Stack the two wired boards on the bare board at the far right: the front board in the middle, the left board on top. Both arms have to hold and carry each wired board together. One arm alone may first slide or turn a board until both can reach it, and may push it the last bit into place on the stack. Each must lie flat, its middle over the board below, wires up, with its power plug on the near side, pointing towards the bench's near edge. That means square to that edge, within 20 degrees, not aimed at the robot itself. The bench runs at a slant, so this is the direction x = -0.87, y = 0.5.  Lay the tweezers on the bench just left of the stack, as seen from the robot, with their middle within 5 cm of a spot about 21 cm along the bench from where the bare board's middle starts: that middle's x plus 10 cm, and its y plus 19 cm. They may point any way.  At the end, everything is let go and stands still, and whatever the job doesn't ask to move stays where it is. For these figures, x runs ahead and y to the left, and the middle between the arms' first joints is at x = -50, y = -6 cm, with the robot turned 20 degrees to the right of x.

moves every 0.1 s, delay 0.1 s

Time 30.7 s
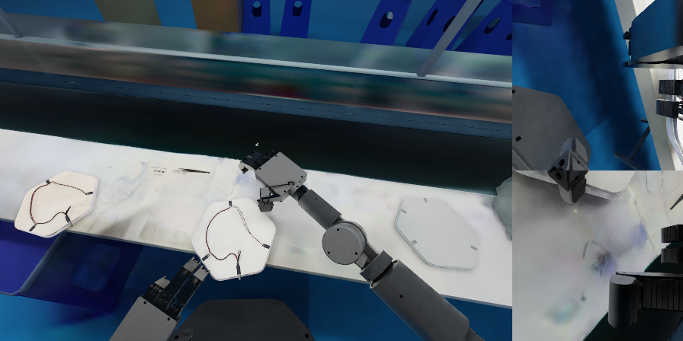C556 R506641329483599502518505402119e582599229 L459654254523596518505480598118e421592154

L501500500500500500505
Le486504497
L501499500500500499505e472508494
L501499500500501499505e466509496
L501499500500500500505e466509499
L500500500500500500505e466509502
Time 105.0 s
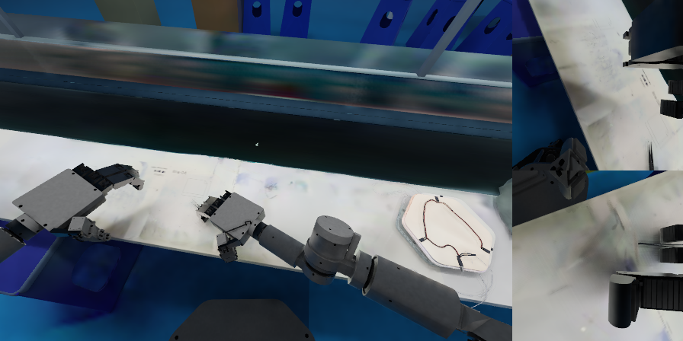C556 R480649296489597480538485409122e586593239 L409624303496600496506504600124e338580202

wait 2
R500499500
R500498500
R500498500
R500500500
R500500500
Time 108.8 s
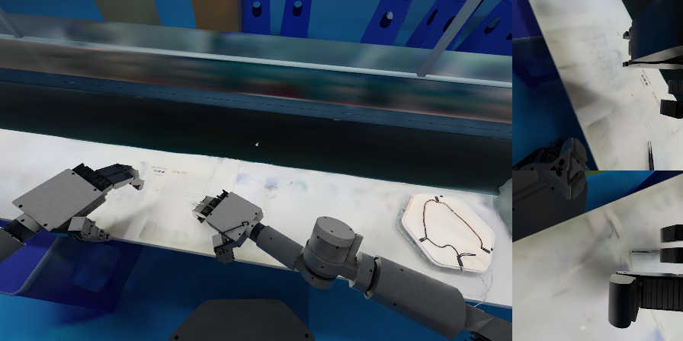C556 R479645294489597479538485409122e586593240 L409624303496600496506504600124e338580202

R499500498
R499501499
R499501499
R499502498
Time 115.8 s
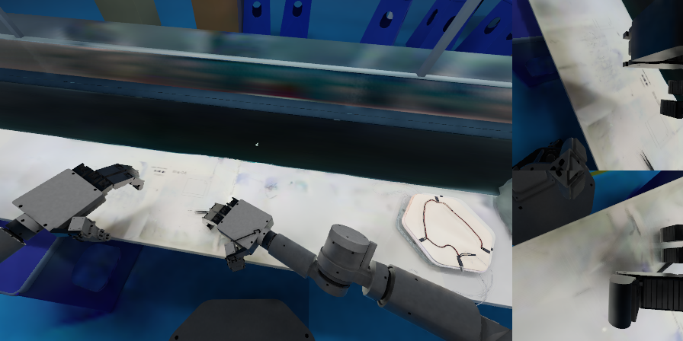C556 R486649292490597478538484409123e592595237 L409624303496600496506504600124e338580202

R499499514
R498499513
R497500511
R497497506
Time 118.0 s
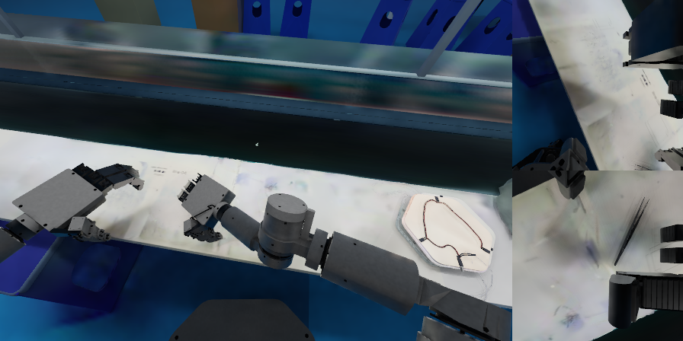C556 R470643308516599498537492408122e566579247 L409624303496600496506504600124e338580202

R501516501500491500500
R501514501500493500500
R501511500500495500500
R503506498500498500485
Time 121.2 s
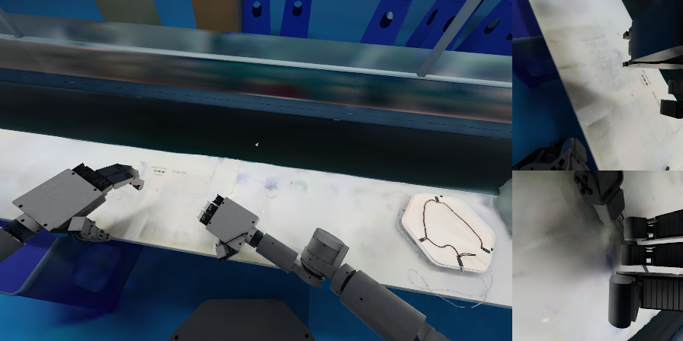C556 R476654303487598515547519414010e570596229 L409624303496600496506504600124e338580202

R501500499
R501499499
R502500498499499499495
R502500498499499499495
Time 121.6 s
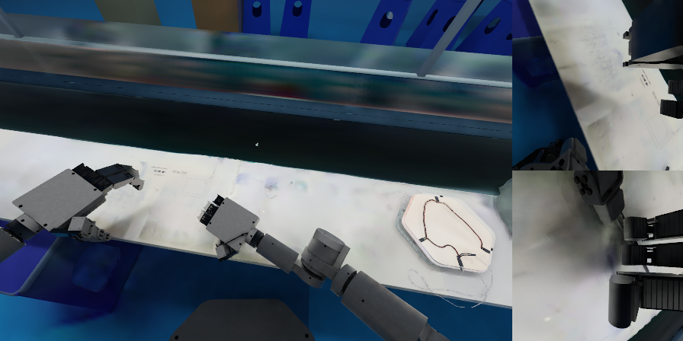C556 R477654302488598513547518414002e571596229 L409624303496600496506504600124e338580202

R502501499
R501501499500500500496
R500498499
R500495499
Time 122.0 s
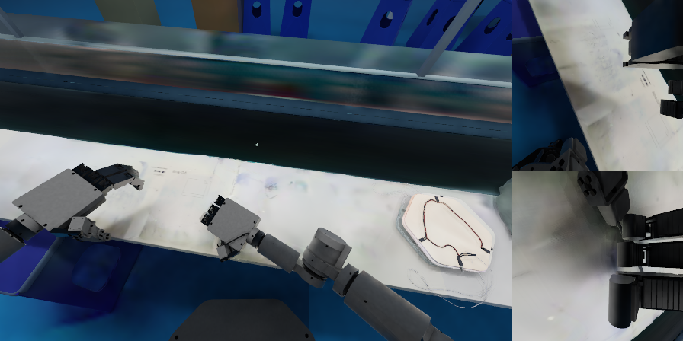C556 R478655302489599513548517414000e574597229 L409624303496600496506504600124e338580202

R500484500
R501476500
R501479500
R501485500
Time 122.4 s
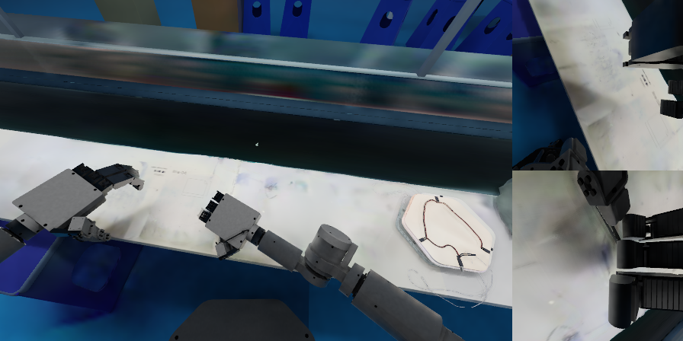C556 R478646302489598514548517414000e578598229 L409624303496600496506504600124e338580202

R500492500
hold
hold
hold
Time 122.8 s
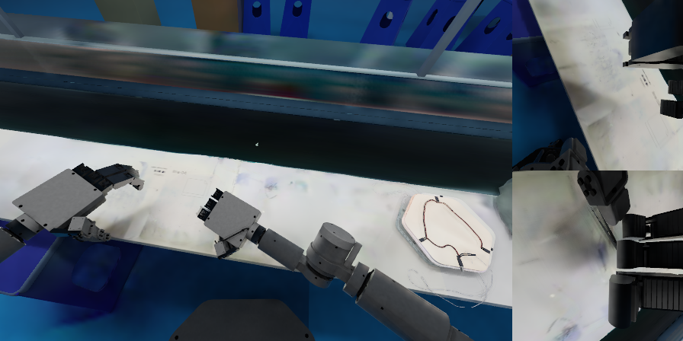C556 R478644302489598513548517414000e580598230 L409624303496600496506504600124e338580202

R500499500499501500514
R500499499497502500509
R500498496494504501528
R500497495492506501523
R499496494490506500537
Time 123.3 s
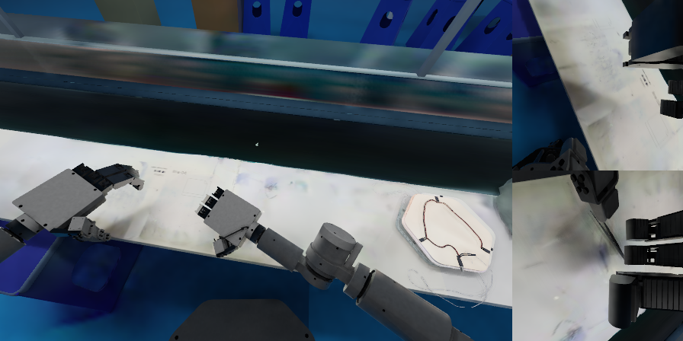C556 R478644301489599507543511410030e581599230 L409624303496600496506504600124e338580202

R500497494490506500529
R500497494490507500539
R500497494489507500529
R499498493490507501538
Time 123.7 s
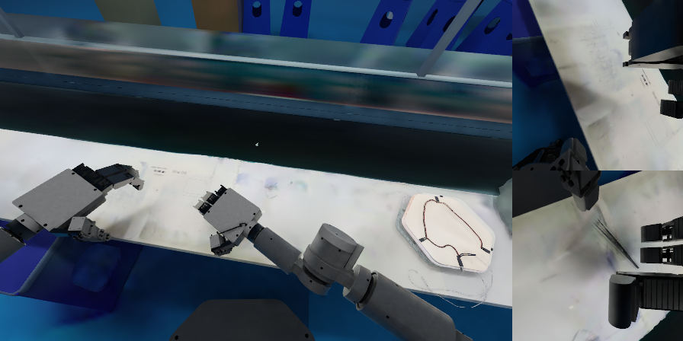C556 R478643298489599492533496406083e581599230 L409624303496600496506504600124e338580202

R499498494490507501528
R499503495492505500524e497499501
R500507496495503500514
R501512498498501500506
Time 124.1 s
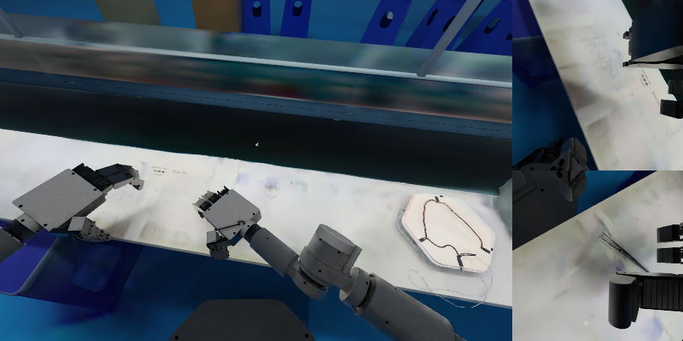C556 R477643296487597481527485405120e579599229 L409624303496600496506504600124e338580202

R500515500
R502512500
R505507500
R508503501500502500500
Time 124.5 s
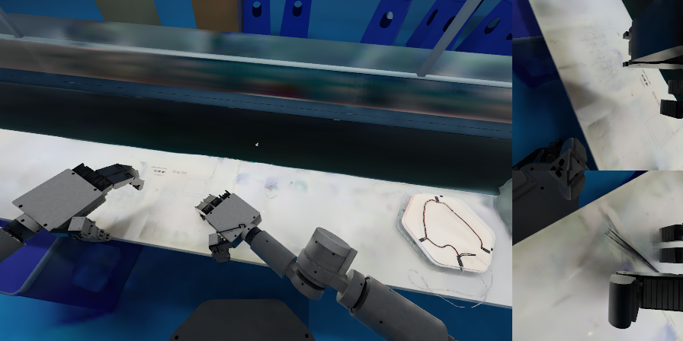C556 R478648296487597481527485405121e578600227 L409624303496600496506504600124e338580202

R510501502500503500500
R508501500499506500500
R506501499499509500500
R503500497500511500500
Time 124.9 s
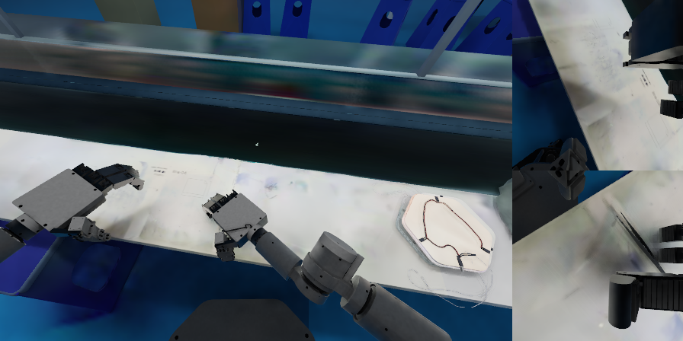C556 R482649296485597482518484403121e576602221 L409624303496600496506504600124e338580202

R503500496500511500500
R502500494499510500500
R502500494499511500500
R501500493500511500500
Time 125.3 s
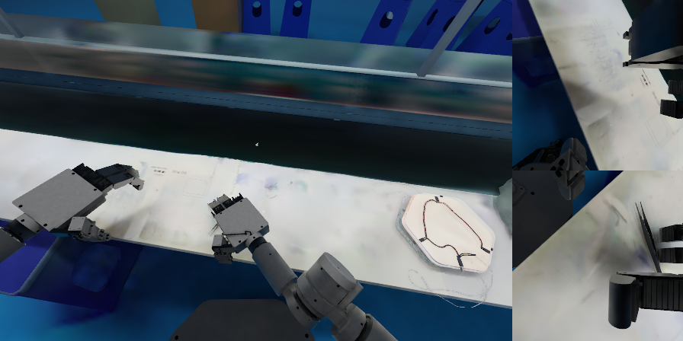C556 R483649294483597484503484401121e566603206 L409624303496600496506504600124e338580202

R501500492500511500500
R500500492500511500500
R499500492499511501500e469484472
R498500491499510500500e474484479
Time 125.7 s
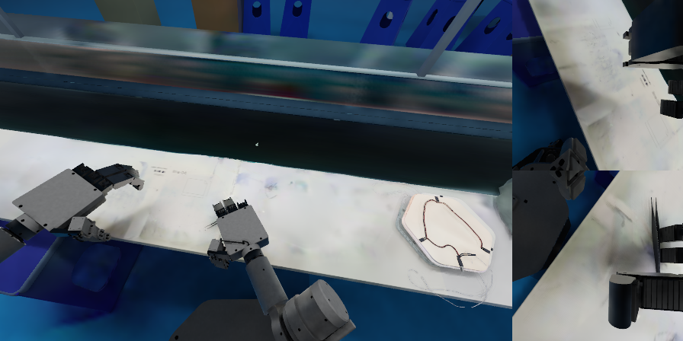C556 R483649291478597487486483402122e552598192 L409624303496600496506504600124e338580202

R500500492501510499500
R500497496501508499500
R501497497500504498500e504504501
R500491501e510508505
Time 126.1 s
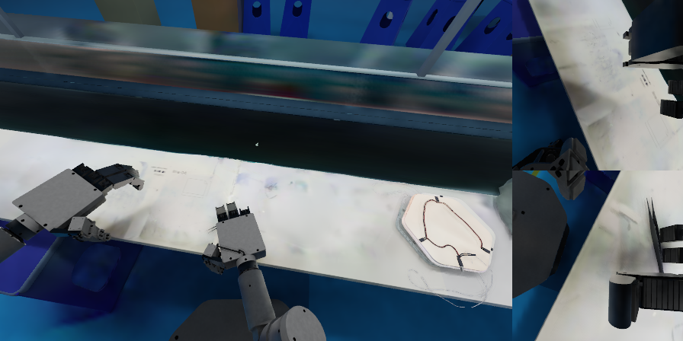C556 R483649288479597489476484404123e545593187 L409624303496600496506504600124e338580202

R500487503
R499485505500498499500
R498484507501495498500e515511517
R497489512502488495495e532520536
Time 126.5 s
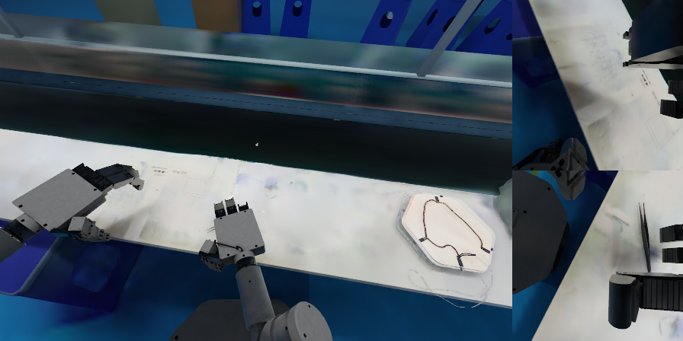C556 R482643290482598489479485403123e551596193 L409624303496600496506504600124e338580202

R499497515502482490495
R499499517502479489496
R500500517503477489495
R500500517503478489500
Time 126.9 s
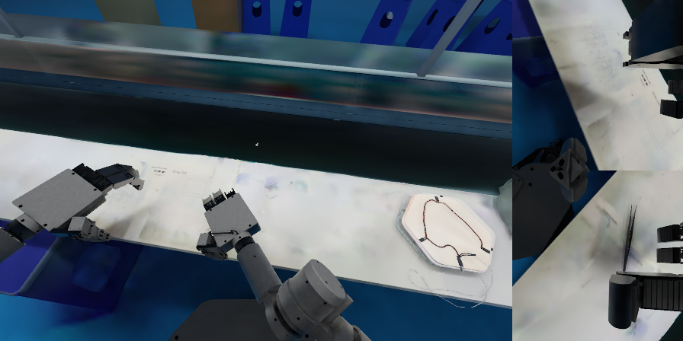C556 R481642297501600491508491401110e565600214 L409624303496600496506504600124e338580202

R501500517503479489500
R502502511502485492495
R500498509501491496495
R500500504501496498500
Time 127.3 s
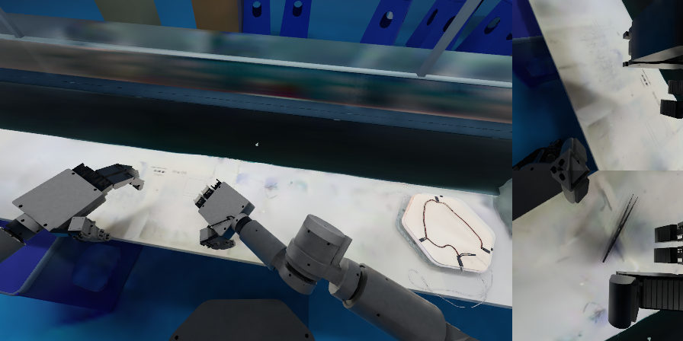C556 R481642302514599497530492405104e575595234 L409624303496600496506504600124e338580202

hold
hold
hold
hold
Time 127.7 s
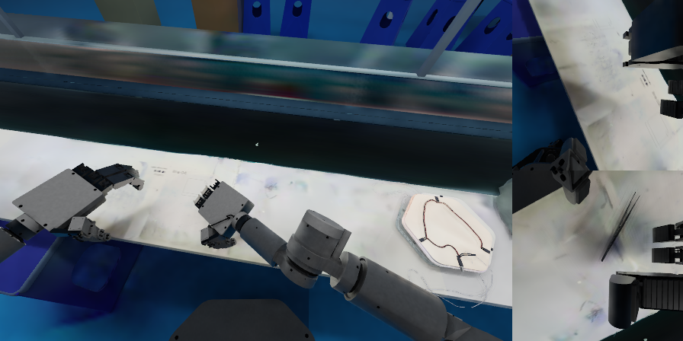C556 R481641303515599498531493405104e576593236 L409624303496600496506504600124e338580202

R499503500500499500494
R499507500500499500494
R498513501501498501486
R497517501502497502487
R498515501502498502496
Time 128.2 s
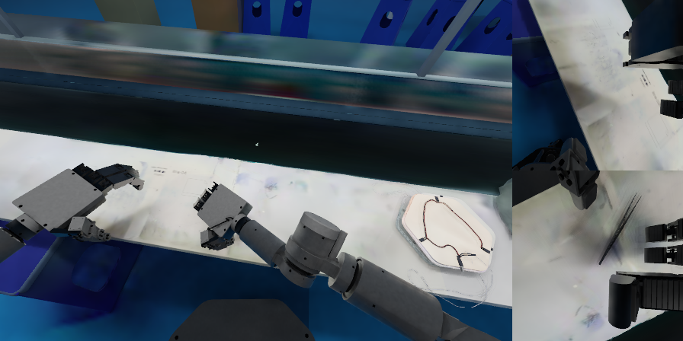C556 R480646303514599500534495406081e575594235 L409624303496600496506504600124e338580202

R499512500502499502495
R499507500503499505485
R500505499504499507488
R500504499505499508486
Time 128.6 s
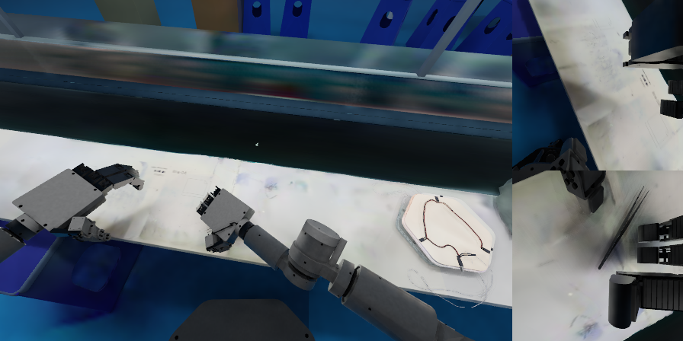C556 R480650303507600505536502407059e574597230 L409624303496600496506504600124e338580202

R500505499506499509485
R500506499506500508490
R499507499504500507488
R498505499503500506492
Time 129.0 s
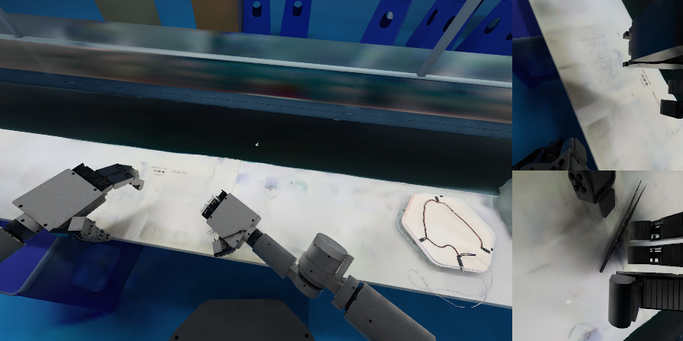C556 R480652303495599512535513407027e572600222 L409624303496600496506504600124e338580202

R499504499503500504491
R499504499501500502493
R499504500500500501495
R500505500
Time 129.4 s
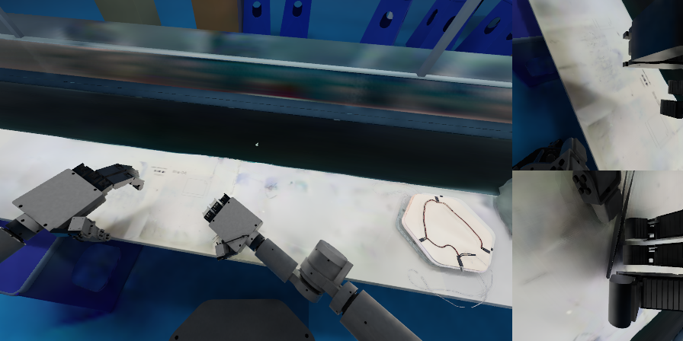C556 R479655303491599514535516408010e569600219 L409624303496600496506504600124e338580202

R500505500
R500503500
R500503500
hold
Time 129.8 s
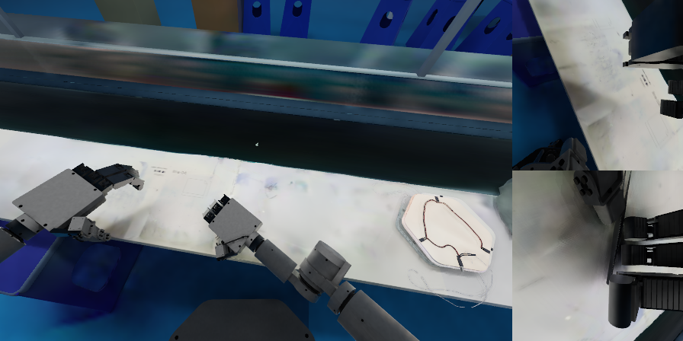C556 R479655303490598514535517408010e567599220 L409624303496600496506504600124e338580202

hold
hold
hold
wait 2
R501501499501500500496
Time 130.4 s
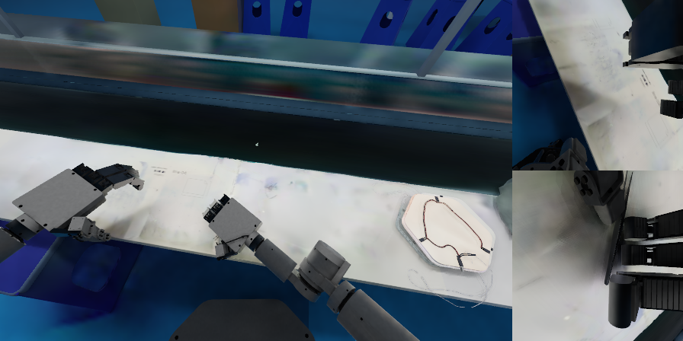C556 R479655303490598515535517408010e567599220 L409624303496600496506504600124e338580202

R502501498
R501501498500500500496
hold
R501497500
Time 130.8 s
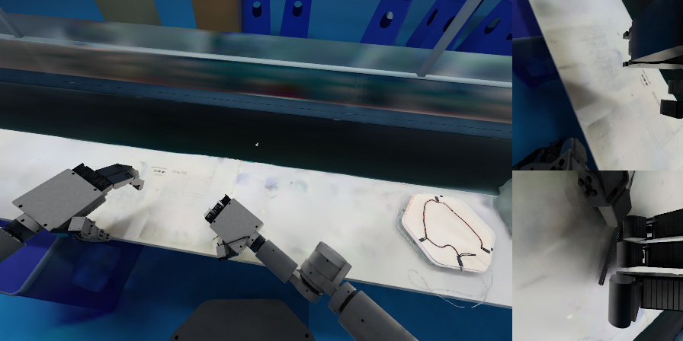C556 R480656303490598515534518408000e568600219 L409624303496600496506504600124e338580202

R501494500
R500483499
R500472499
R503478499
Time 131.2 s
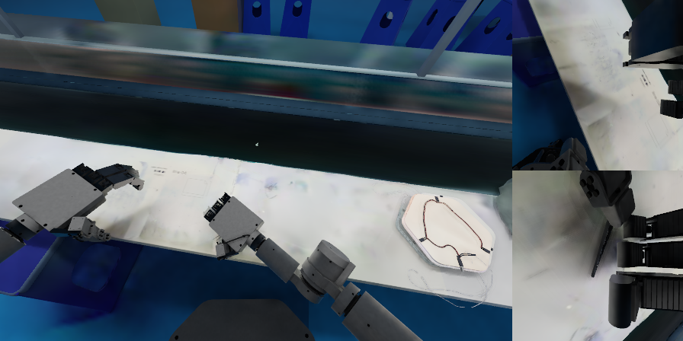C556 R480648303490598516535518408000e571601219 L409624303496600496506504600124e338580202

R501482500
R501492500
R501498500
hold
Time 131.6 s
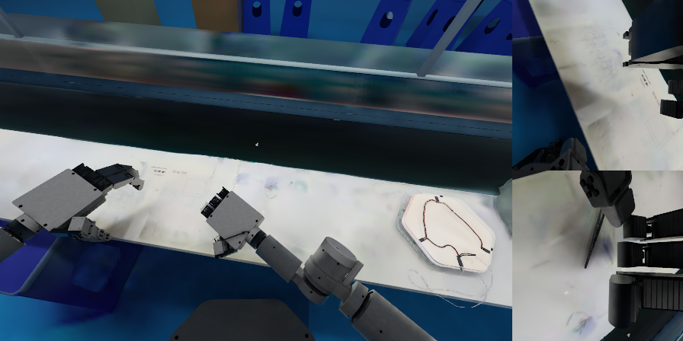C556 R480644303491598515535518408000e576602220 L409624303496600496506504600124e338580202

hold
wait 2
R500499500500499499514
R501499500499497498509
R503498501498495496523
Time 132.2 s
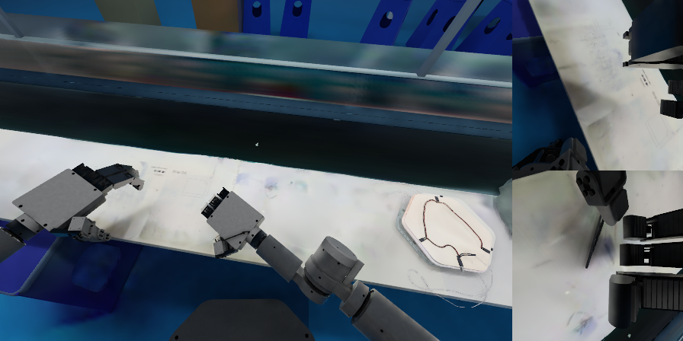C556 R480644302492599514537517408009e578601223 L409624303496600496506504600124e338580202

R504498500497493494518
R504498500497491493529
R505498501497491493522
R505499502498494494517
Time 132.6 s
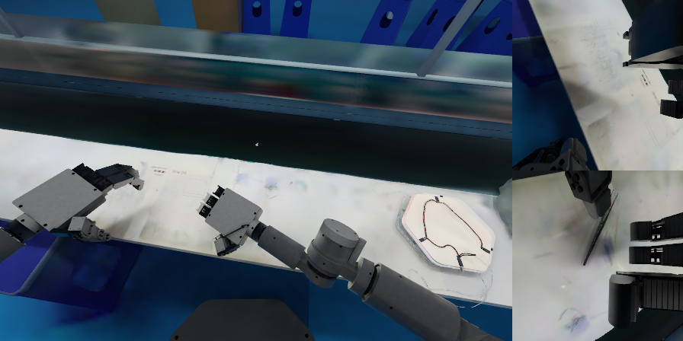C556 R481643302498600509549509413045e585595236 L409624303496600496506504600124e338580202

R503499501499497496509
R502499501
hold
hold
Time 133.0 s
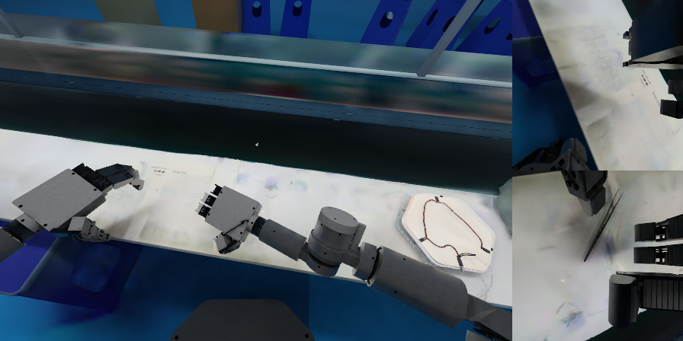C556 R481642302502600509551507415052e587591242 L409624303496600496506504600124e338580202

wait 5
R500503500
R500506499
R501512498
R502516499499499501500
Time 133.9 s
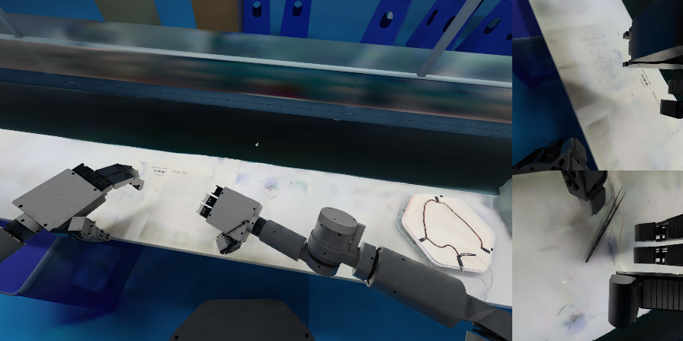C556 R482645302502600508551506414052e587591241 L409624303496600496506504600124e338580202

R501515499
R500512499
R500509499502500504490
R500507499503500506490
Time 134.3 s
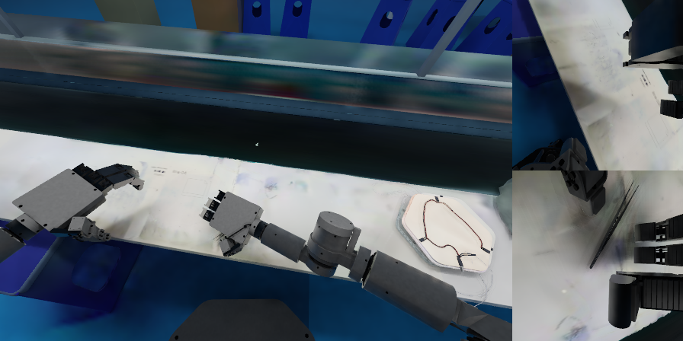C556 R482650302499600509552508415042e584594238 L409624303496600496506504600124e338580202

R499507498502500507489
R499506499503500507488
R500506499502500505491
R499505498501500504491
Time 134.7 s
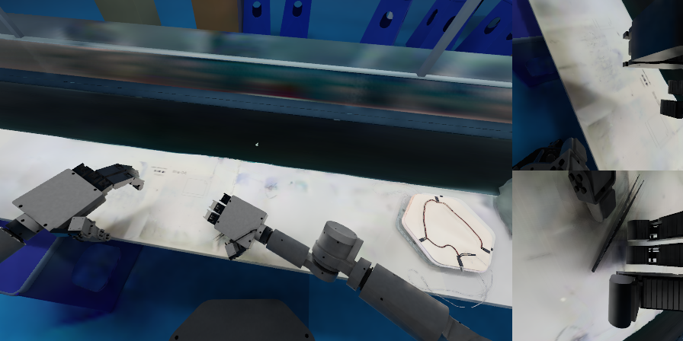C556 R483653302490599512551515415019e581597231 L409624303496600496506504600124e338580202

R499504499501500502495
R499504499
R500505500
R500505500
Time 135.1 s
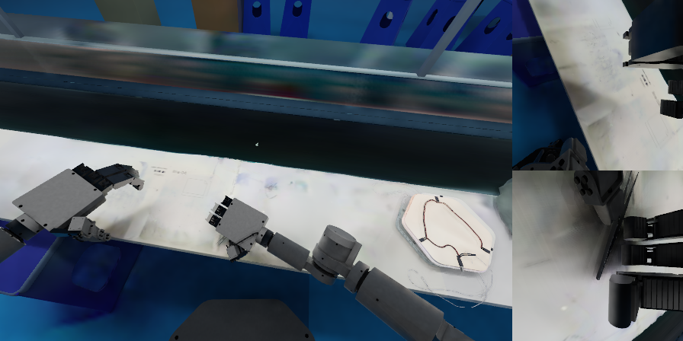C556 R482655301488598513550517415010e578597230 L409624303496600496506504600124e338580202

R500504500
R500503500
hold
hold
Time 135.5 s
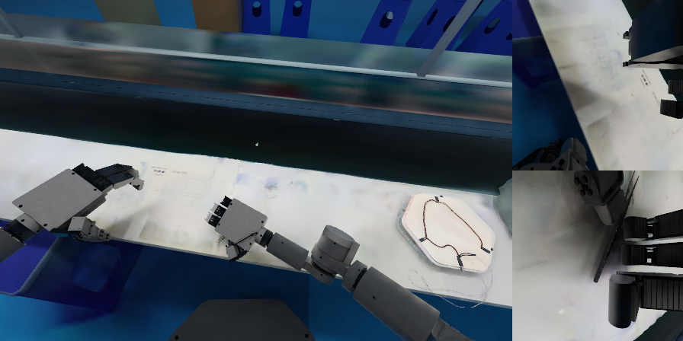C556 R482655302487598513550518415009e577597230 L409624303496600496506504600124e338580202

hold
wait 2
R501500500
R501500500501500500496
R501500499
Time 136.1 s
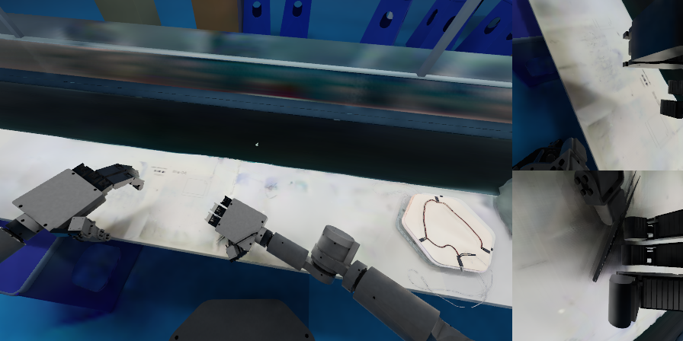C556 R482655302487598514550518416006e577597230 L409624303496600496506504600124e338580202

R501501499500500500496
R501501499
hold
hold
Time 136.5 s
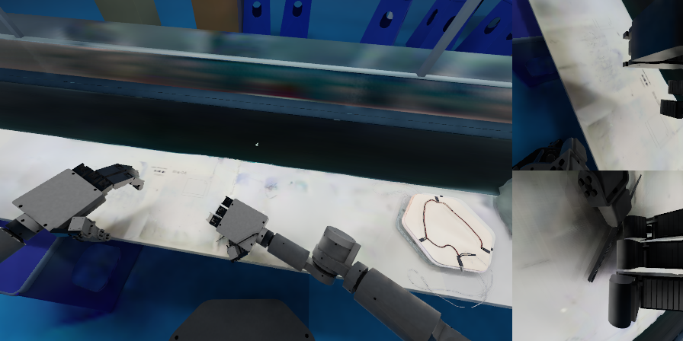C556 R482655302487598514550518415000e578597230 L409624303496600496506504600124e338580202

hold
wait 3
R500496500
R500492500
R501488500
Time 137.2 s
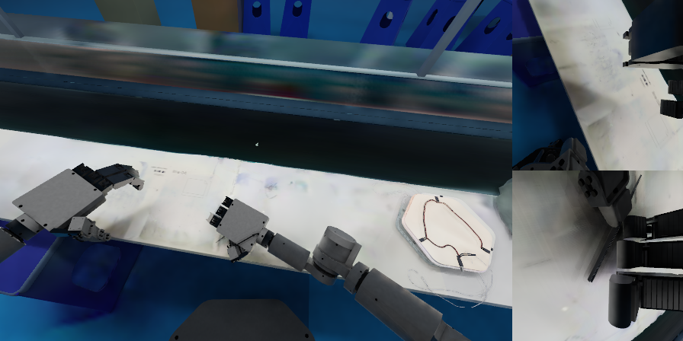C556 R483654302488598514550518416000e579598230 L409624303496600496506504600124e338580202

R500484500
R500487500
R500491500
R500495500
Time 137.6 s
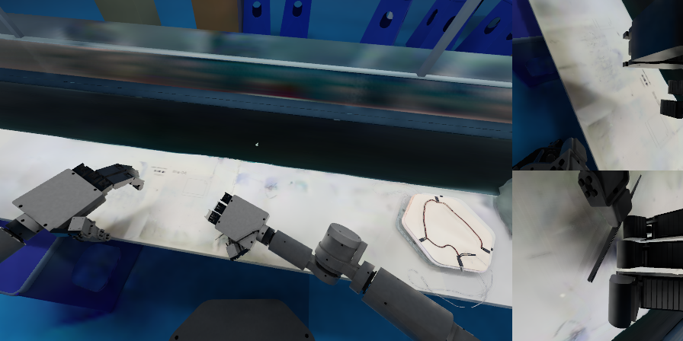C556 R483649302488598514550518415000e583599230 L409624303496600496506504600124e338580202

hold
hold
hold
R508499500500501500500
R516499501500502500500
